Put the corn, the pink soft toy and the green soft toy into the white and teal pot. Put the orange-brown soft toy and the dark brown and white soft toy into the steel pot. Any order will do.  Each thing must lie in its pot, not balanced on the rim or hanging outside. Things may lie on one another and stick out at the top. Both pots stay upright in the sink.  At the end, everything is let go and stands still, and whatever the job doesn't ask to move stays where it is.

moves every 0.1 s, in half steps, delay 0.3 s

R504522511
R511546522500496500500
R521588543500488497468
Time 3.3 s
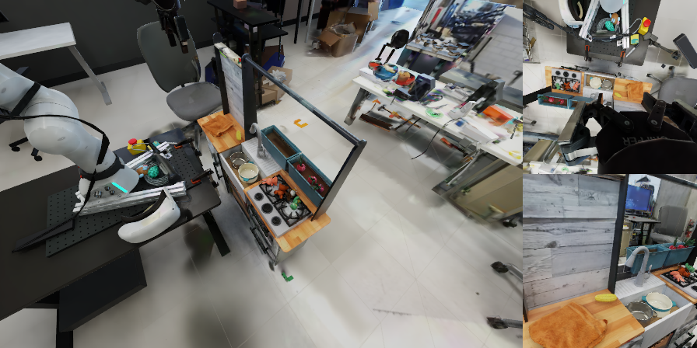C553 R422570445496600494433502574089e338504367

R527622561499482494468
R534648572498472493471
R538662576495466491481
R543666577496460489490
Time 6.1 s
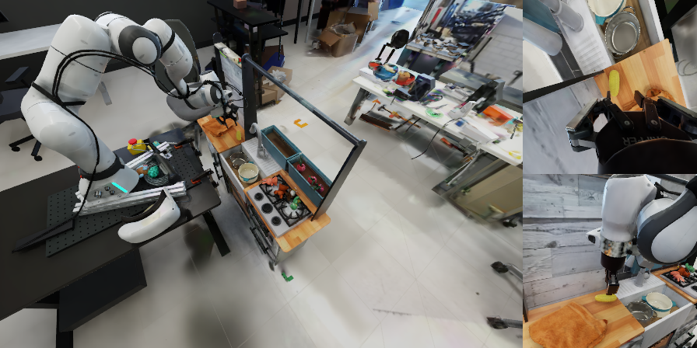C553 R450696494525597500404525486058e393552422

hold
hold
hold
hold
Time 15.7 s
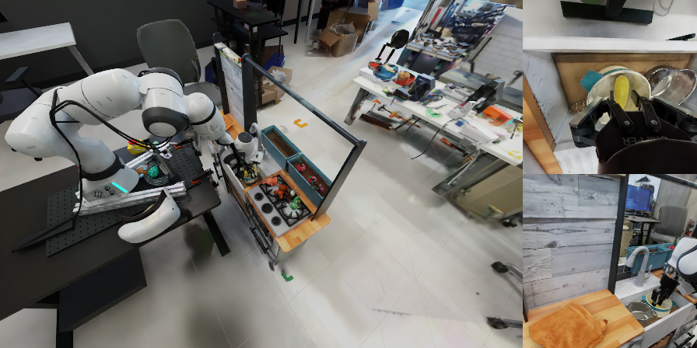C553 R474735431495598517447483583045e423579380

R500496500
R498494499
R498496499
R497496497
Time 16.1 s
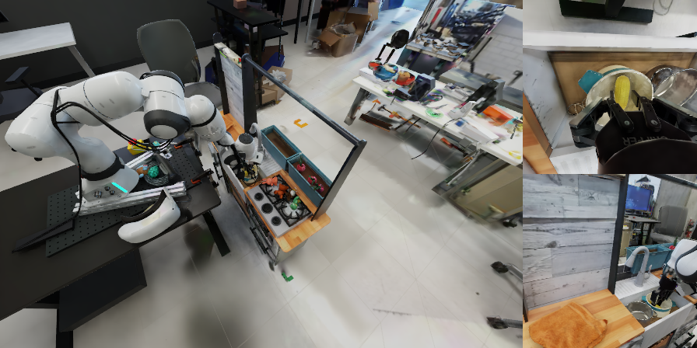C553 R474736431495598517447483583045e423581380

R497496497
R497496497
R497496497
R497496497
R498470493
R499446489
R501398480
R501360470
R507328454497500500509
R510312438494500501509
R525322414491498498507
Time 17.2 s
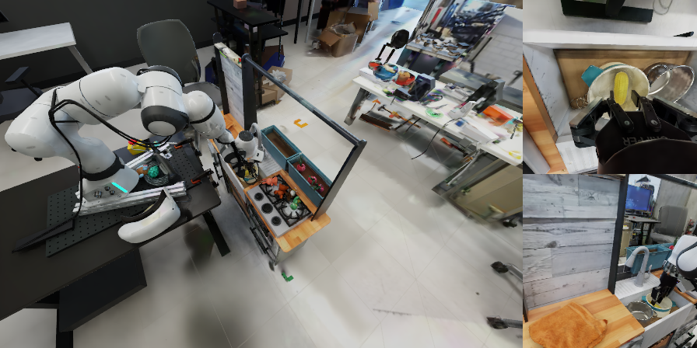C553 R476730431496598517447483583045e423575379

R537338399490496497500
R557372381488496495500
R574402374488496493500
R589438368488496493500
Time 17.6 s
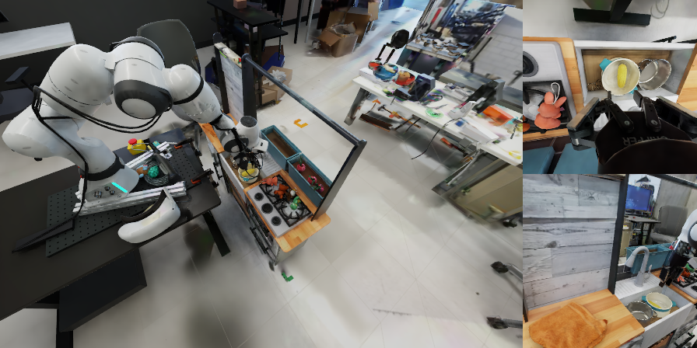C553 R482705424498599515446486583054e419557373

R604464365486494491500
R618484364486494491500
R628496365485494490500
R636506368485494490500
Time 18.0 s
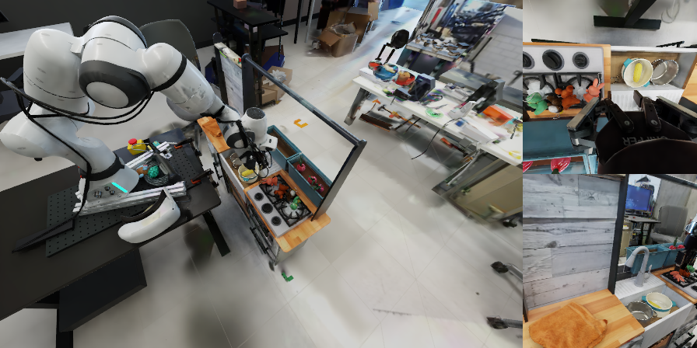C553 R493690405501600509444493583054e415546367

R641516368486494488500
R643520369488494490500
R644522367489494491500
R627522385491496492500
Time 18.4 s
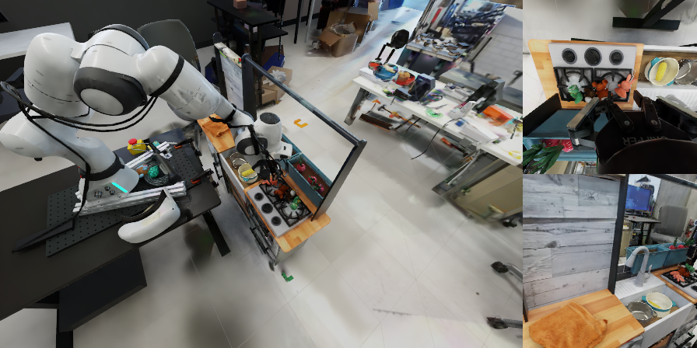C553 R510685385505600502443501582054e416549363

R611522400492498494500
R579524436495498496500
R553522464
R534520484
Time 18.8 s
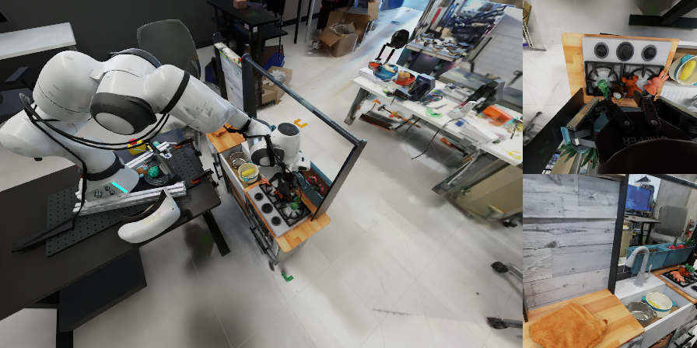C553 R526685367508600498441506580054e420559359

R523516491
R518512494
R515510494
R514510493
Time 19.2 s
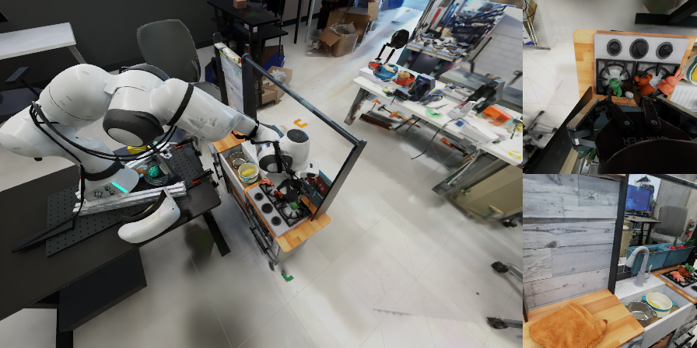C553 R532686361508600497440507580054e422567357

R508508494
R505506494
R503502497
hold
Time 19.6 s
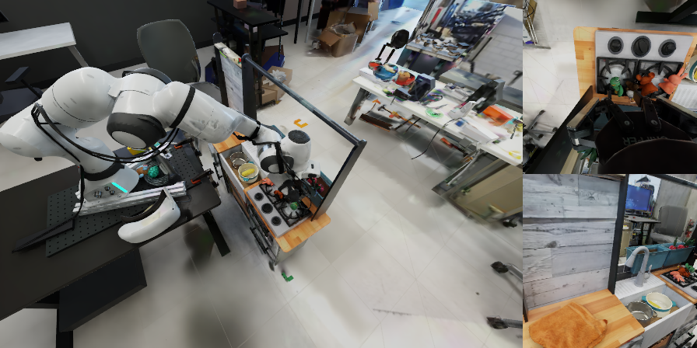C553 R534688361509600497441508580054e422569357

hold
R497496500
R497498500
R497498500
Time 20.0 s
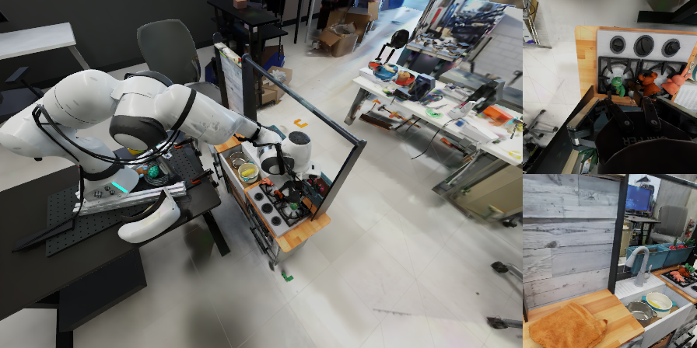C553 R535688360509600496440508580054e423571357

R497498500
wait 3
R499528492500504503500
R500556484502506504500
R505586481503508505500
R513608482505508504500
R516604487504506501500
R521592494
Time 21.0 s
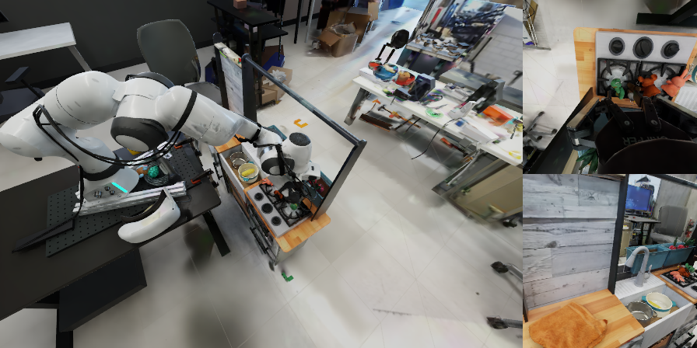C553 R534691360507600496441507580054e423573357

R521570499
R523554504
R520534507
R518520507
